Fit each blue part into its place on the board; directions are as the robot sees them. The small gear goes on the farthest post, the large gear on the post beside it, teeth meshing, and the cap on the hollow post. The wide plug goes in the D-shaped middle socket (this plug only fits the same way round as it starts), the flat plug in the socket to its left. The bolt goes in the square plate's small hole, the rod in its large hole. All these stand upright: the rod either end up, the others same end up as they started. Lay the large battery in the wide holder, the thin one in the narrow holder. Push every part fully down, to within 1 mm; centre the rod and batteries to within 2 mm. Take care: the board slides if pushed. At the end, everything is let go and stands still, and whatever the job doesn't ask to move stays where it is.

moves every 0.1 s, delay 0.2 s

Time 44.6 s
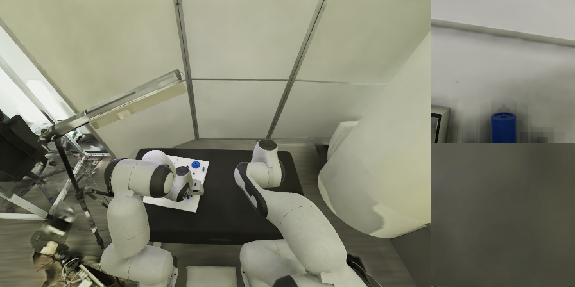C549 R552703360500600501600500506078e559617244 L459775374500600499600500498029e442627321

hold
hold
L500499500500500500471
L500499500500500500471
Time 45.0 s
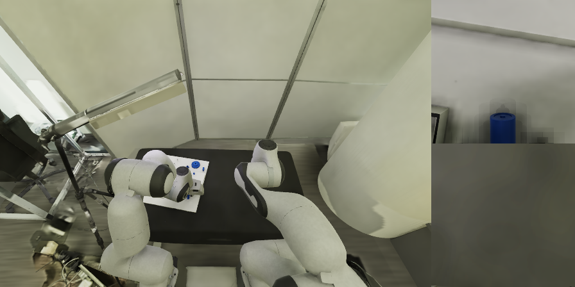C549 R552703360500600501600500506078e559617244 L459775374500600499600500498029e442627321

L500499500500500500486
L500499500500500500487
L500499500500500500487
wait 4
L500490500
L500480500
L499472500498503500490
L499466498496505500490
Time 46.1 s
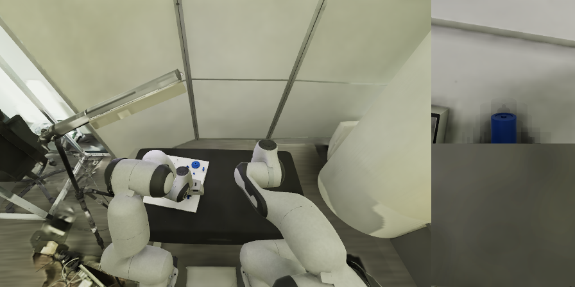C549 R552703360500600501600500506078e559617244 L459774375500600500600500498014e441626320

L493466496495507500490
L488467496494508500490
L480475495494508500490
L475483495494509500490
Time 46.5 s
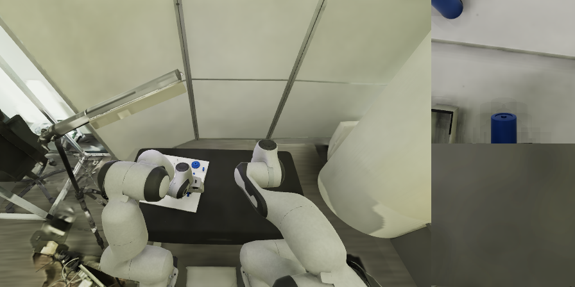C549 R552703360500600501600500506078e559617244 L458766376499600497600501493014e439623315

L473494494493508499490
L474502494493508499490
L482504494494506498490
L489509495496504498490
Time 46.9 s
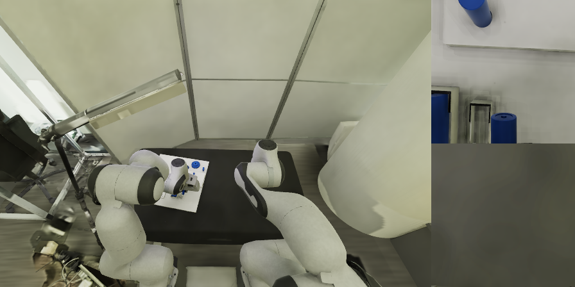C549 R552703360500600501600500506078e559617244 L450763375498600493599501486014e437621312

L495513496497502498490
L497517496497502498490
L498517497498501498490
L498516499
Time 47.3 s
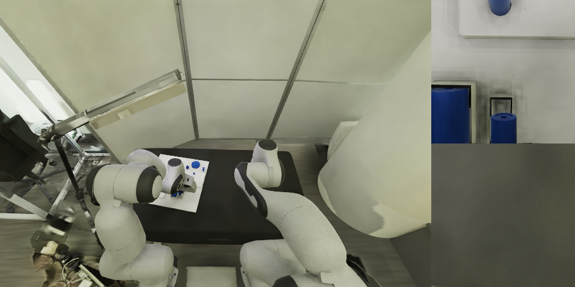C549 R552703360500600501600500506078e559617244 L448765374498600491599501484014e435621313

L498515501
L498511502
L498509503
L498509503
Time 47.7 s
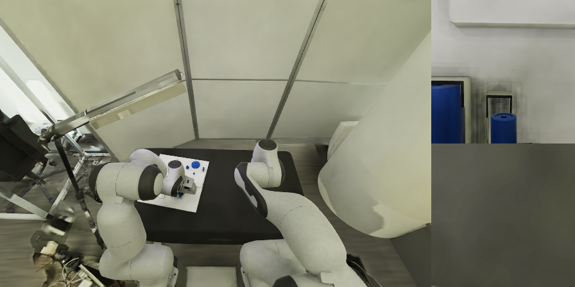C549 R552703360500600501600500506078e559617244 L448768374498599490599500484014e435623315

L498508502
L498508502
L499508502
L499507502
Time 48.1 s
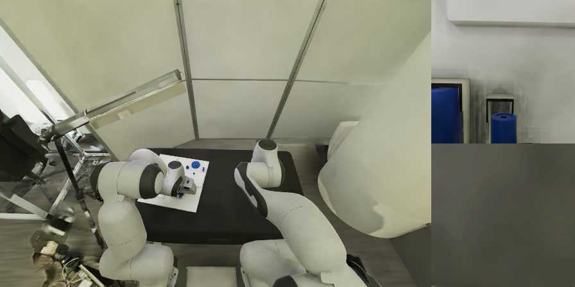C549 R552703360500600501600500506078e559617244 L447770374499599490599500484014e435624317

L499506502
L499505502
L498505502
L498504502
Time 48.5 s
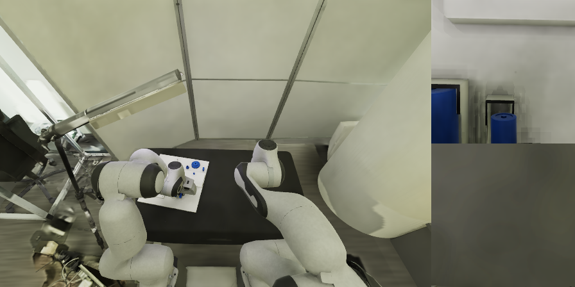C549 R552703360500600501600500506078e559617244 L447771374499599490599500484014e435624318

L499504502
L499503501
hold
hold
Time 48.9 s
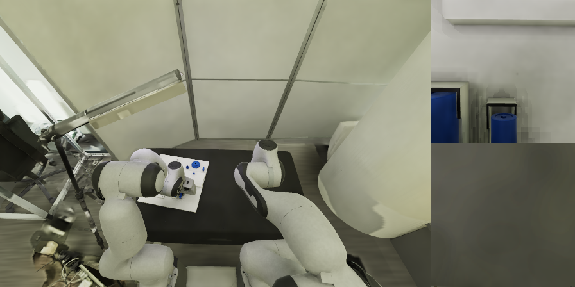C549 R552703360500600501600500506078e559617244 L447771374499599490599499483014e435625318

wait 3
L500500501
L501501502
L501502503
L501503504
L501503503501500500490
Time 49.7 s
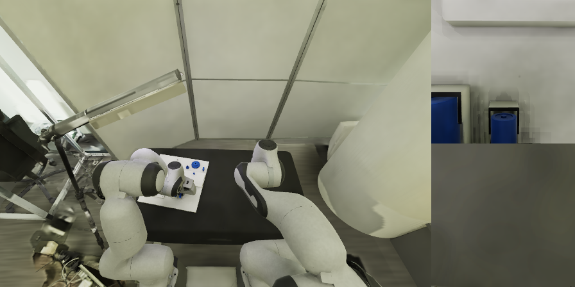C549 R552703360500600501600500506078e559617244 L447772375499599490598499483014e435625319

L501503501502500500490
L501502500504500500490
L501502500505500499490
L500502500506500499490
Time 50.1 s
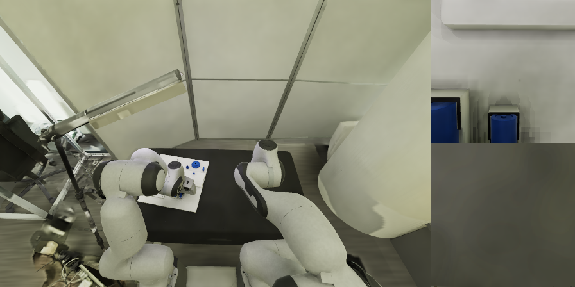C549 R552703360500600501600500506078e559617244 L447772375499600491598499483014e435626320

L500501500506500500490
L500501499506501500490
L500501499506501500490
L500501499504500500490
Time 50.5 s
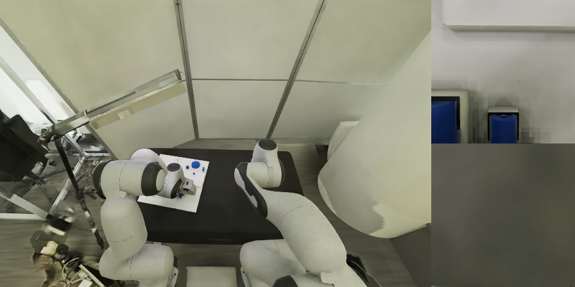C549 R552703360500600501600500506078e559617244 L447773375500600495598499483014e435626320

hold
hold
hold
hold
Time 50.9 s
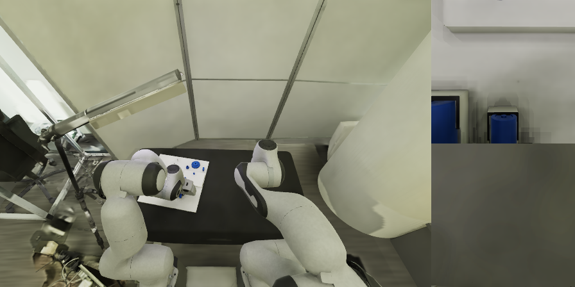C549 R552703360500600501600500506078e559617244 L447773375501600498598499482014e435626320

hold
hold
hold
hold
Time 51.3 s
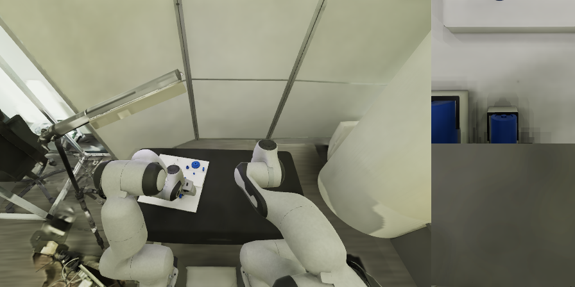C549 R552703360500600501600500506078e559617244 L447773375501600499598499482014e435626320

hold
L501499499500500500514
L501499500
L502498499
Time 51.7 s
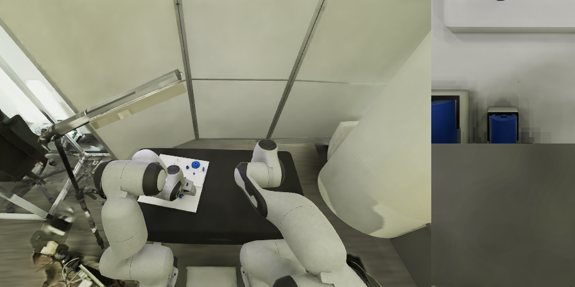C549 R552703360500600501600500506078e559617244 L447773375500600499598499482014e436626320

L499498500500500500495
L497497500500500500493
L499496500500500500495
L504485499500501500506
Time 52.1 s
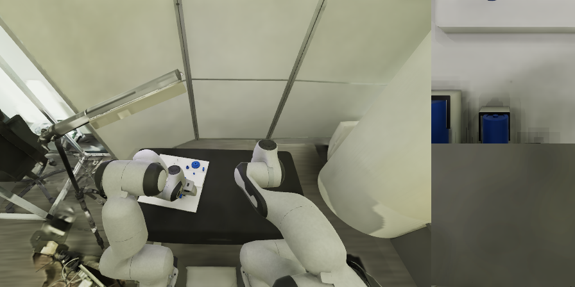C549 R552703360500600501600500506078e559617244 L447773375500600500599500483014e436626320

L503473499500501500505
L504455507
L504439514
L505440529499500500514
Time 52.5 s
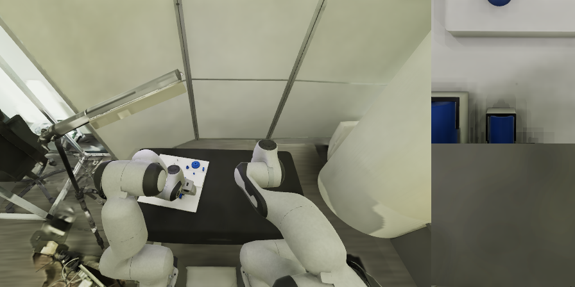C549 R552703360500600501600500506078e559617244 L448770376500600501598500483017e436624317

L507447543498501500514
L507463543498501499508
L508477538497501498500
L507489523496501498500
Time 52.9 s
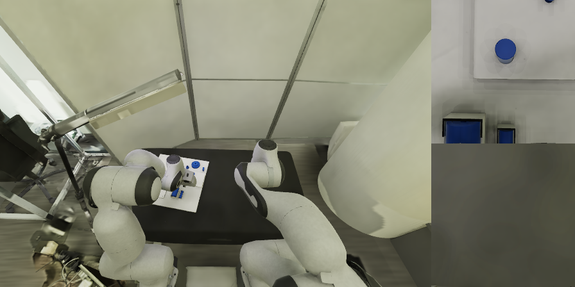C549 R552703360500600501600500506078e559617244 L448755387498600503599502484031e435620310

L507497512496502498500
L506500504496502497500
L506501501496502497500
L506499500496502497500
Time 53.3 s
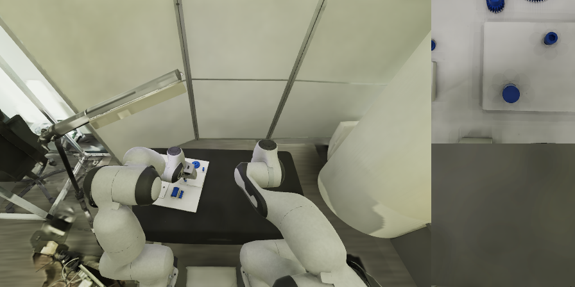C549 R552703360500600501600500506078e559617244 L448753393498600503599502484031e435620310

L505498501497502498500
L504497501497501498500
L503498501
hold
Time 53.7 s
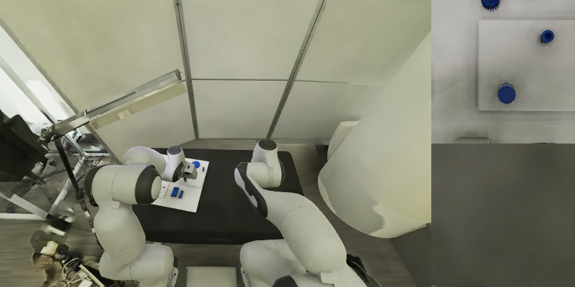C549 R552703360500600501600500506078e559617244 L449753393500600500598500483031e435620311

hold
hold
hold
hold
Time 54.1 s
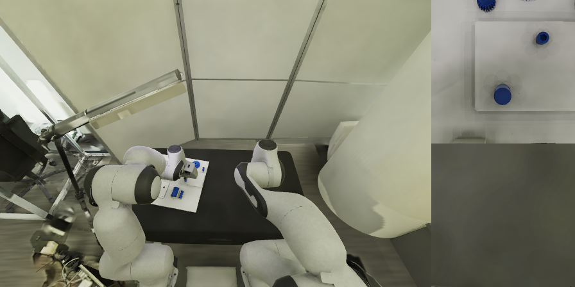C549 R552703360500600501600500506078e559617244 L450753393501600499598499482031e435621312

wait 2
L501509507
L502518514
L503529517
L503534518
L502535517
L501531516
L501524514503501502500
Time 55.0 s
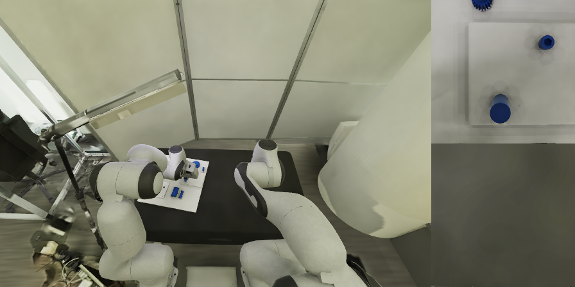C549 R552703360500600501600500506078e559617244 L451760396502600497598497483031e435625318

L500519511503501502500
L500515509503501503500
L500513506503500503500
L500512506503500503500
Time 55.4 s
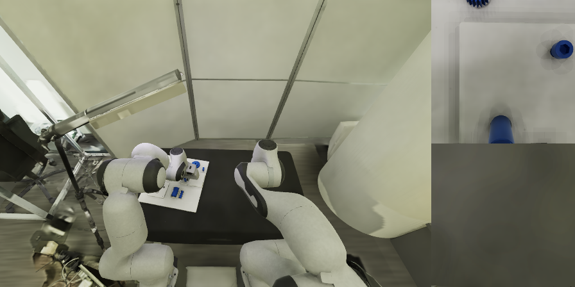C549 R552703360500600501600500506078e559617244 L451766398503600497598497483031e435629324

L500511505503500503500
L500511505503500503500
L500509504503500502500
L500506504503500502500
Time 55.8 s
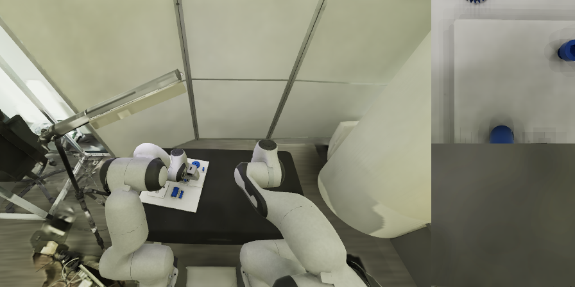C549 R552703360500600501600500506078e559617244 L451769399502600497598497483031e435631326

L500504504503500502500
L499502504503500503500
L499501504503500503500
L499501503503500503500
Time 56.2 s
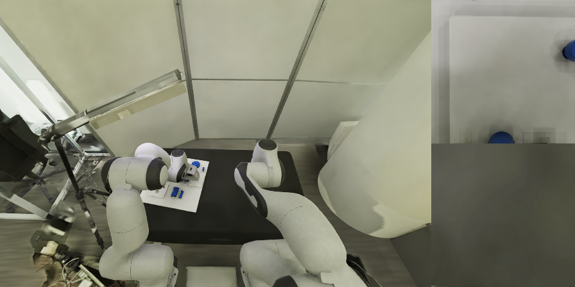C549 R552703360500600501600500506078e559617244 L451771399502600497598497483031e435632327

L500501502502500502500
hold
hold
hold
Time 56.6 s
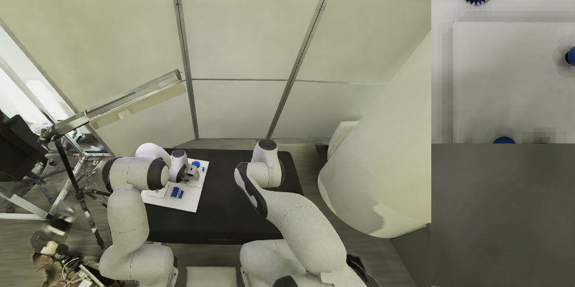C549 R552703360500600501600500506078e559617244 L451771400500600499598499482031e436632328

hold
hold
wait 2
L500499500500500500469
L500499500500500500469
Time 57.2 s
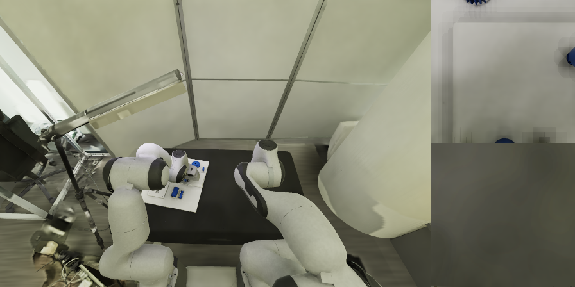C549 R552703360500600501600500506078e559617244 L451771400500600499598500483031e436632328

L500499500500500500484
L500499500500500500485
L500499500500500500485
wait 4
L500489500
L500478500
L491464496499500500490
L482451492498500499490
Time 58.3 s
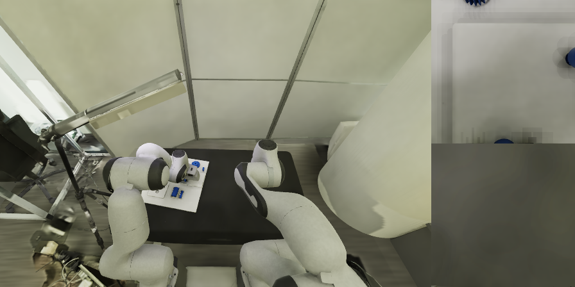C549 R552703360500600501600500506078e559617244 L451771400500600499598500482016e436631327

L469456485497500499490
L457466478495500498490
L452481470493500497490
L466492471494501497490
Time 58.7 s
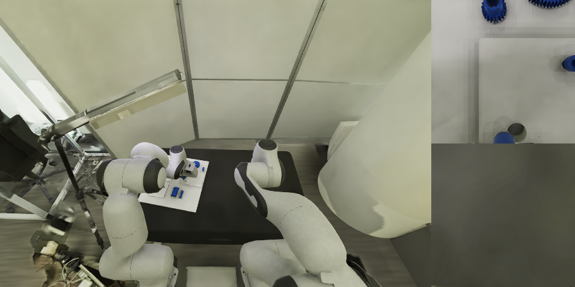C549 R552703360500600501600500506078e559617244 L444760400499600498599501483016e434627322

L469496471494501496490
L470497471494501496490
L465496470493501496490
L471494475495501496490
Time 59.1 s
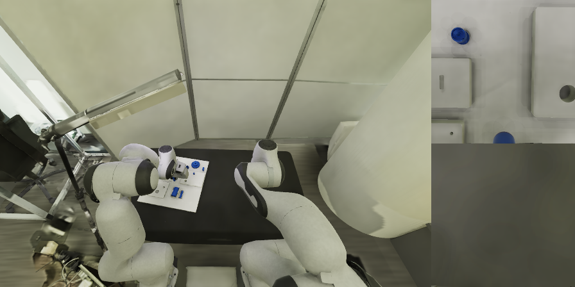C549 R552703360500600501600500506078e559617244 L432760394499600494599499483016e429624317

L469493475495501496490
L467493474494501496490
L462493472494501496490
L470494476495501497490
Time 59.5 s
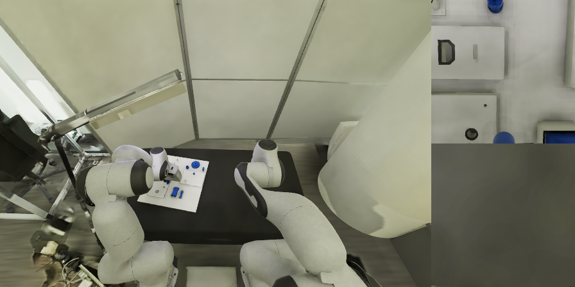C549 R552703360500600501600500506078e559617244 L422760389501599489599497483016e426623315

L472499476496501497490
L476503477497501497490
L478506478498501497490
L483505482499501497490
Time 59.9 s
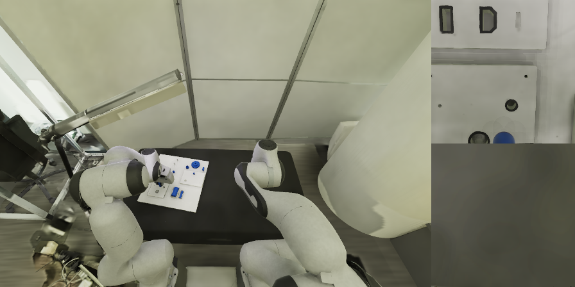C549 R552703360500600501600500506078e559617244 L412760384501599486599496484016e423623314

L490509487499501497490
L496513491
L499516493
L500515494
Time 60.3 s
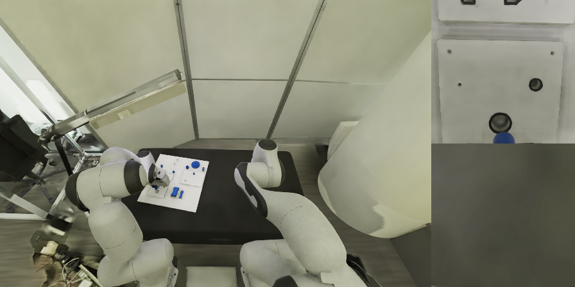C549 R552703360500600501600500506078e559617244 L407762381502599484599496484016e421623314

L500515495
L500513495
L500512496
L499510497
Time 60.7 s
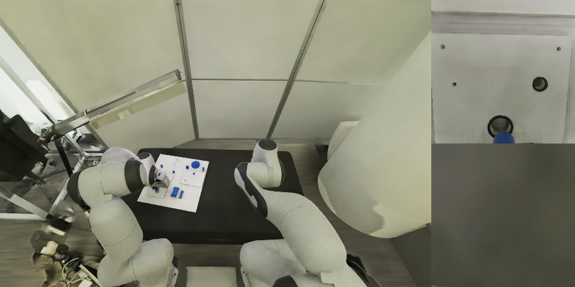C549 R552703360500600501600500506078e559617244 L407765380502599484599495484016e421624316

L499509497
L499508498
L499507498
L499506498
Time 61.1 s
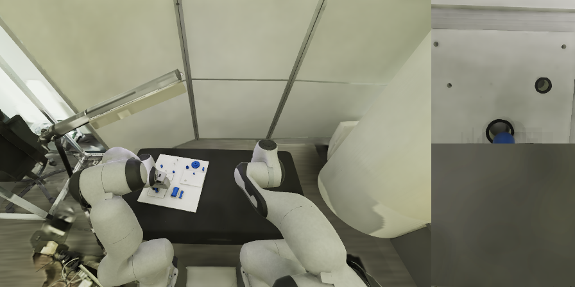C549 R552703360500600501600500506078e559617244 L407767380502599484599495484016e420625317

L499506498
L499506498
L499505499
L499504499
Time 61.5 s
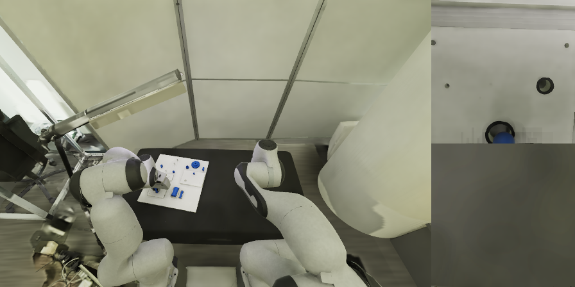C549 R552703360500600501600500506078e559617244 L407768380503599484599495484016e420626318

L499504499
L499503499
L499503499
L499503499
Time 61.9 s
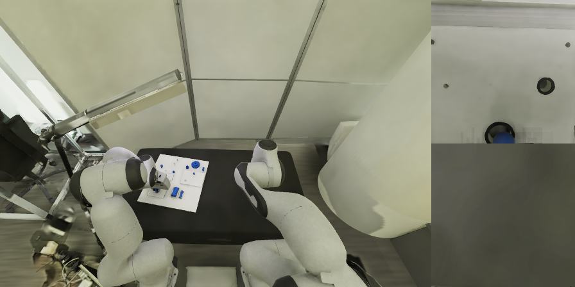C549 R552703360500600501600500506078e559617244 L407769380503599484599495484016e420626318

L500502499
hold
hold
hold
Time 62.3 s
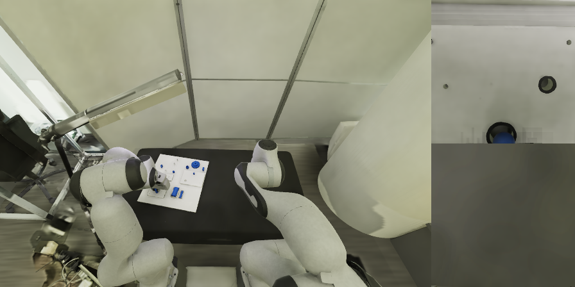C549 R552703360500600501600500506078e559617244 L407769380503599484598494483016e420626318

hold
hold
L500502501
L500502502
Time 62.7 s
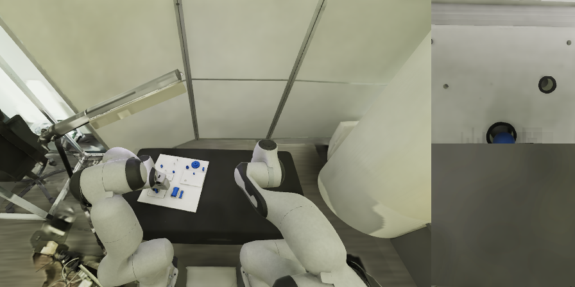C549 R552703360500600501600500506078e559617244 L407769380504599485598494483016e420626319

L500503503
L499503505
L499503506
L499504508
L499504507
L499505506
L499505504
L499504504
L500502502502500501490
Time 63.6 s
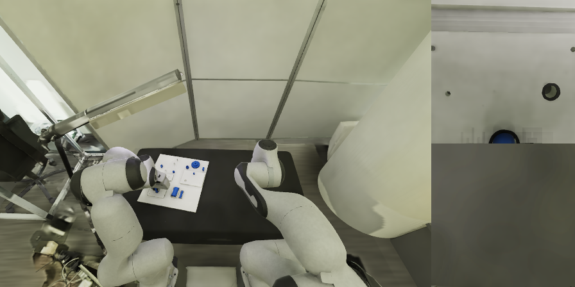C549 R552703360500600501600500506078e559617244 L407770381504599485598493483016e419627319

L500502500504500501490
L500502498506500502490
L501502496507500502490
L501502495508500502490
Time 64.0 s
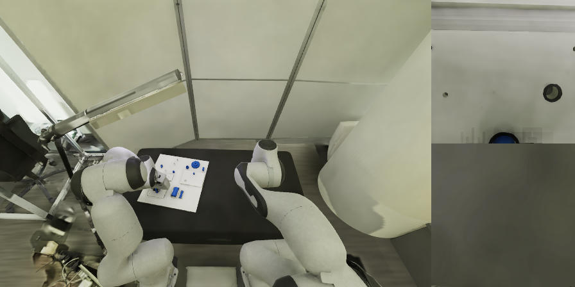C549 R552703360500600501600500506078e559617244 L407771381504599486598494483016e419627320

L501502494508500502490
L501502494508501502490
L501502494508501503490
L501503494505501502490
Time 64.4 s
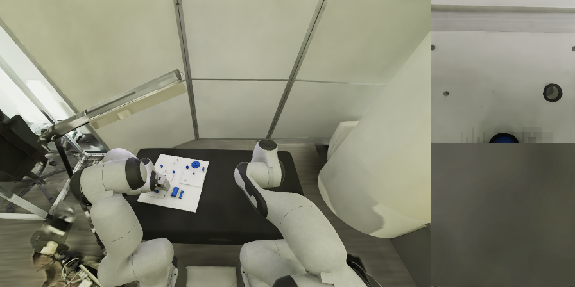C549 R552703360500600501600500506078e559617244 L407771380502600495598497483016e419627319

L501505495503501502490
L501506495
L501508496
L501508496
